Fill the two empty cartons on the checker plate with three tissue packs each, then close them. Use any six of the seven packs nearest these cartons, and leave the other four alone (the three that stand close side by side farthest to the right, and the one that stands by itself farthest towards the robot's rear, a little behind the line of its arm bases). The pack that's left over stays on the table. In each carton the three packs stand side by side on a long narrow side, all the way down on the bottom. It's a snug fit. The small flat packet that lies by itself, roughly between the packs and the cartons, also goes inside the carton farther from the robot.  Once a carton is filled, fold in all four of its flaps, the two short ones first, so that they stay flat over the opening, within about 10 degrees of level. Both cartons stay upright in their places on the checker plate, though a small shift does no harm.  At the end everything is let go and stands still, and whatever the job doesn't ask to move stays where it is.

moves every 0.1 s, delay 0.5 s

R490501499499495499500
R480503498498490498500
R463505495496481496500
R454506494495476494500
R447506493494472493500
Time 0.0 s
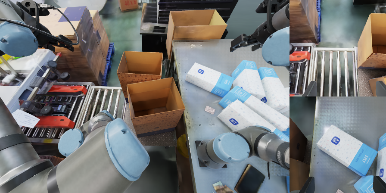C558 R607592367503588547600498497088 L403589374502587550600500496087

R447506494494473493500
R446507494494473494500
R445507493494472494500
R446507493494472494500
R446507493494472493500
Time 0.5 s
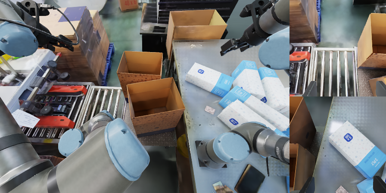C558 R591595366497591541596492526088 L403589374502587550600500496087

R446507493494472493500
R446507493494472493500
R446507493494472494500
R446507493494473494500
R446507493494472494500
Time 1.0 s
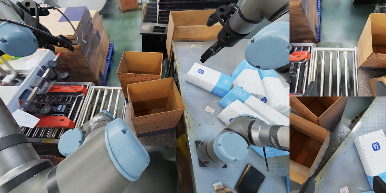C558 R569598363491595530578488562088 L403589374502587550600500496087

R447507493494472493500
R447507493494472493500
R446506493494472493500
R448506493494473494500
R449506494494474494500
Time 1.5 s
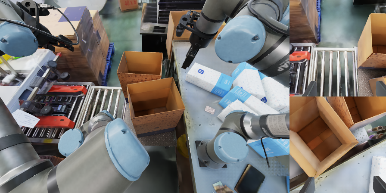C558 R542601360491598516539489592088 L403589374502587550600500496087

R461506495495480495500
R470504496496485496500
R486502498498492499500
R493500499500497500500
hold
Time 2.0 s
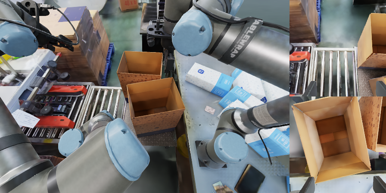C558 R518604357497600503495497600088 L403589374502587550600500496087

hold
hold
hold
R502512503
R504525506
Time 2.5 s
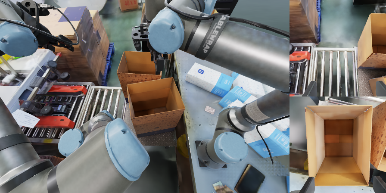C558 R511605356500600500482500598088 L403589374502587550600500496087

R507546511
R509557514
R510566516
R510567516
R510568516
R510568517
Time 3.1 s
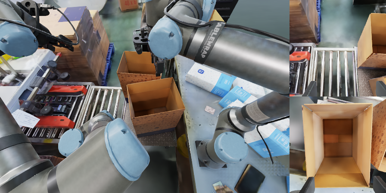C558 R512613358500600500482500598088 L403589374502587550600500496087

R509568516
R507569516
R504564517
R501558519
R498536522
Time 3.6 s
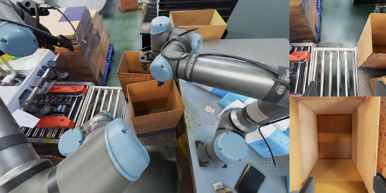C558 R516644365499600500482499598088 L403589374502587550600500496087

R496518524
R497503517
R498501508
R502500488
R505500475
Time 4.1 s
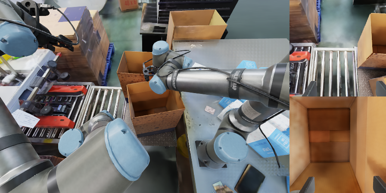C558 R518669372500600500482499598088 L403589374502587550600500496087

R508500458
R509501452
R509501447
R509501447
R509500446
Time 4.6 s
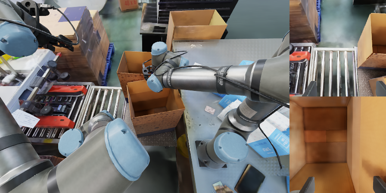C558 R518671373500600500482500598088 L403589374502587550600500496087

R509501446
R510503446
R509506447
R509513449
R509520451
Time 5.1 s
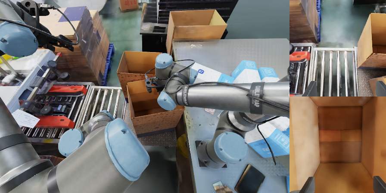C558 R521672353500600501482499598088 L403589374502587550600500496087

R508526459
R506529466
R504527477
R503524482
R502513491
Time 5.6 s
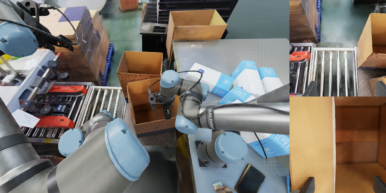C558 R526676327500600501482499598088 L403589374502587550600500496087

R501506496
hold
hold
hold
hold
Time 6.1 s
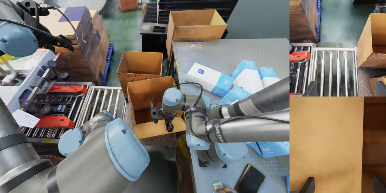C558 R528687316500600501482499598088 L403589374502587550600500496087

R500485500
R501469502
R503444503
R504432505
R511425509499502500500
R518428515499504499500
R535443526499508499500
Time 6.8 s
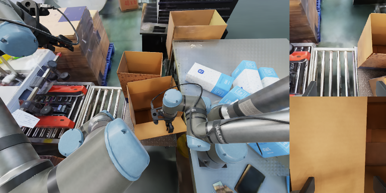C558 R528682316500600500482500598088 L403589374502587550600500496087

R547457534500511499500
R559477540500515498500
R563486541499516498500
R567493537499517497500
R570493533499518497500
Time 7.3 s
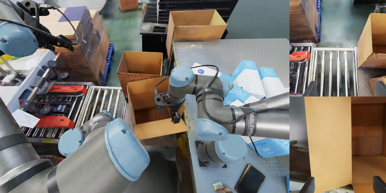C558 R535652321501600499487501599088 L403589374502587550600500496087

R572492524499519497500
R574492519499520497500
R576492508499521497500
R577492500499521496500
R576492488499521497500
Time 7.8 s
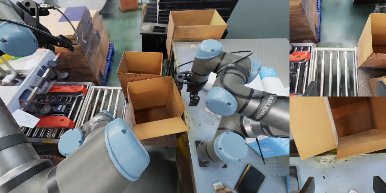C558 R564645338504600498512502599088 L403589374502587550600500496087

R574492480499521497500
R570492470499520497500
R568492464499519497500
R563492456499518497500
R560492452499518497500
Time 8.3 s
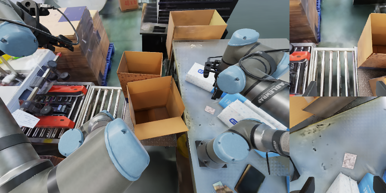C558 R595642342507600494541503591088 L403589374502587550600500496087

R555493447499517497500
R553493445499516497500
R542495453499513498500
R532496461499510499500
R516498480500505499500
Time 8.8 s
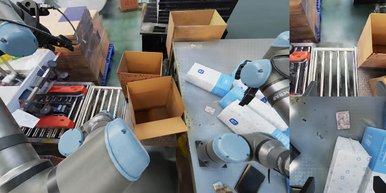C558 R628638324509599489569501573088 L403589374502587550600500496087

R507498492
hold
hold
hold
R502515500
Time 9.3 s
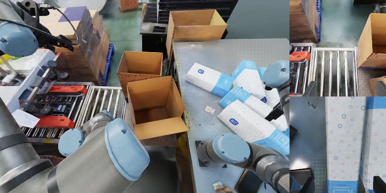C558 R646636304510599486581500558088 L403589374502587550600500496087

R503530500
R504549500500501500500
R505554500
R503550499
R502540499
R500521500
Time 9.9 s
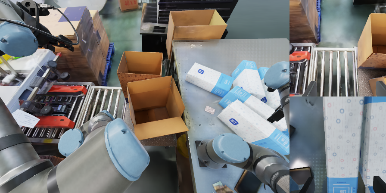C558 R647641305510599486581500558087 L403589374502587550600500496087

R500509500
hold
hold
R500505500
R500509500
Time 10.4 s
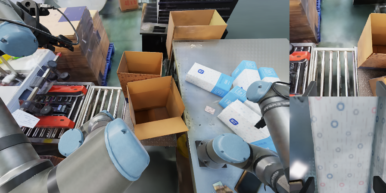C558 R648660305510599486582499557087 L403589374502587550600500496087

R500512500
R500512499
R500508500499500500460
R500503500499500500460
R500500500500500500460
R499499499500500500462
R500499500500500500463
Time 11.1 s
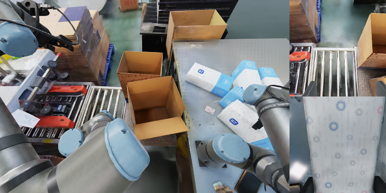C558 R648664305510599486582499557087 L403589374502587550600500496087

R500499500500500500463
hold
hold
R500484500
R500469500
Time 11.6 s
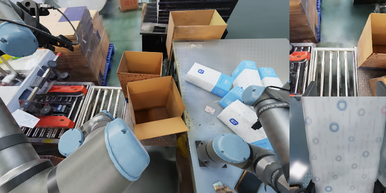C558 R648664304510598486582500557077 L403589374502587550600500496087

R500443501
R500432501
R500421501
R500421500
R493424510500498500490
R487429521500496500490
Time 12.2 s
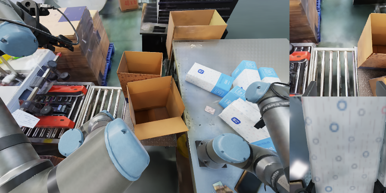C558 R648657304510598485582500557077 L403589374502587550600500496087

R471458542500491500490
R462481554500488500490
R449501561500485501490
R447501558500484501490
R440503553501484500490
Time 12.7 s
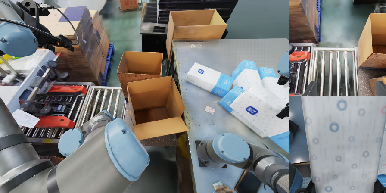C558 R646620307511598486581500559077 L403589374502587550600500496087

R438503549501483500490
R433503542501483500490
R432503539500483500490
R428503533500483500490
R427503530500483500490
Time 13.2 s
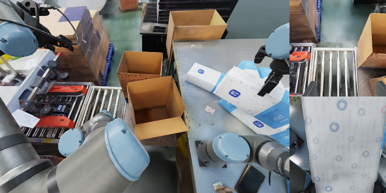C558 R625616332513598488565500576077 L403589374502587550600500496087

R424503524500483501490
R424503521500483500490
R423503517500483500490
R422503514500483500490
R421503511500483501490
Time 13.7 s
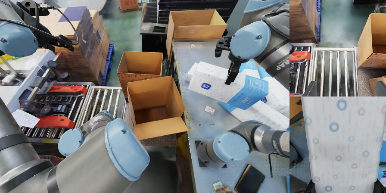C558 R593618349516598492543500590077 L403589374502587550600500496087

R421503508500483501490
R421503505500483500490
R421502503501484500490
R421502502501484500490
R422503502500484500490
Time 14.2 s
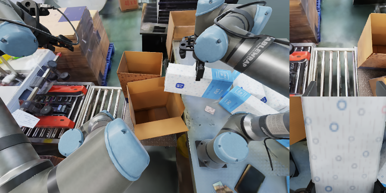C558 R562620356517598496520500598077 L403589374502587550600500496087

R437503502500487500490
R450502501500490500490
R475500501500495501490
R488499501
hold
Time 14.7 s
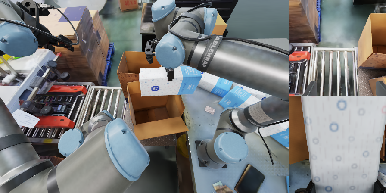C558 R523621358518598501491500600077 L403589374502587550600500496087

hold
hold
R500513501
R500527501
R500550502
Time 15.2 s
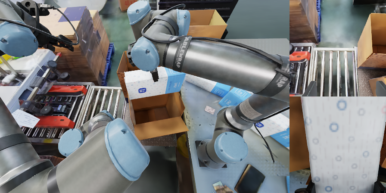C558 R510622359517599502483501598077 L403589374502587550600500496087

R500562503
R500572503
R500573503
R500574504502500500490
R500574505504500500490
R500573506507500500490
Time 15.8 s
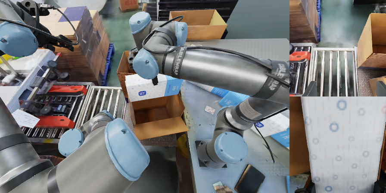C558 R510636360516599503483500598077 L403589374502587550600500496087

R499573506508500501490
R500573506509500501490
R500574506509500501490
R500573506509500501490
R500573507509500501490
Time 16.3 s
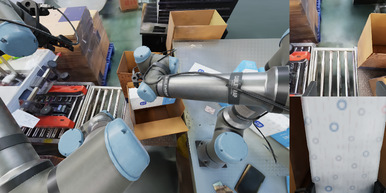C558 R510669362516598507483496598077 L403589374502587550600500496087

R500573508507500501490
R500573508504500500490
R500570508
R501567509
R499551508
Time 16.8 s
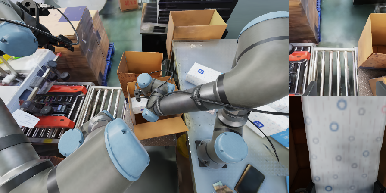C558 R509702365513597521483481597077 L403589374502587550600500496087

R500538506
R500525504
R501522504
R501513503
R501506501
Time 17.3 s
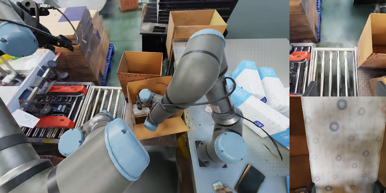C558 R508733369513596524483478596077 L403589374502587550600500496087

hold
hold
hold
R500500500500500500514
R500500500500500500510
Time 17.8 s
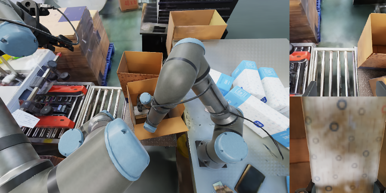C558 R508740370513596525483478596077 L403589374502587550600500496087

R500500500500500500510
R500500500500500500505
R501487497
R502474494
R502456489497500499500
R502448486494500499500
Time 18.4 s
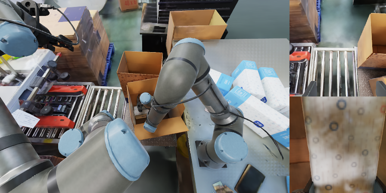C558 R508740370513596525483478596087 L403589374502587550600500496087

R503435482488500498500
R505429480483500498500
R505423483485500499500
R505422487489500500500
R506422492495500502500
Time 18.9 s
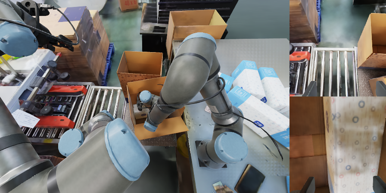C558 R509727367514597522483481597087 L403589374502587550600500496087

R506421494497500503500
R507422495499500504500
R507421495500500503500
R507423495500500503500
R507424495500500503500
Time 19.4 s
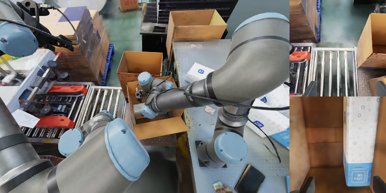C558 R511698360516599504483499598087 L403589374502587550600500496087

R505440496499500503500
R504454497
R502478498
R501490499
hold
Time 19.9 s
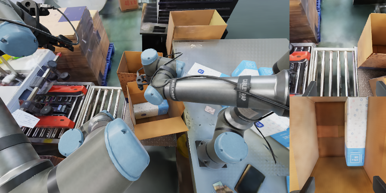C558 R515659357511599502483500598087 L403589374502587550600500496087

hold
R515498501500503501500
R530497503500506500500
R552496506500510499500
R563496507499513499500
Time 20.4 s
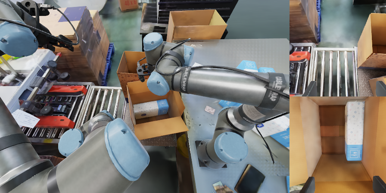C558 R516648357509600501483500598087 L403589374502587550600500496087

R573495507499515499500
R574495505499515499500
R574495503500515498500
R574495502500515498500
R574495499500515498500
R574495497499515499500
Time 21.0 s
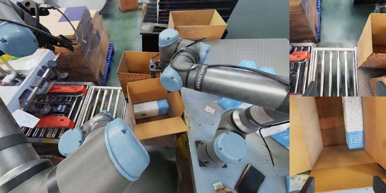C558 R538646359509600499498501600087 L403589374502587550600500496087

R574495494499515499500
R574495492499516499500
R573495489500516498500
R573495487500516498500
R572495484499515498500
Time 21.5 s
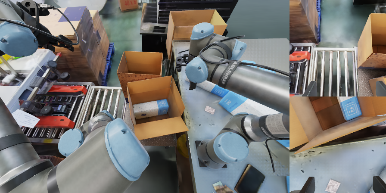C558 R571643360511599497522501598087 L403589374502587550600500496087

R572495481499515499500
R570495478499515499500
R570494476500515499500
R568494473500515499500
R568494471500515499500
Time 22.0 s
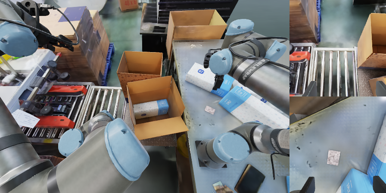C558 R601641355512599493543501590087 L403589374502587550600500496087

R565494469499515499500
R564494467499515498500
R553495470499512499500
R544496474500510499500
R523498486500505500500
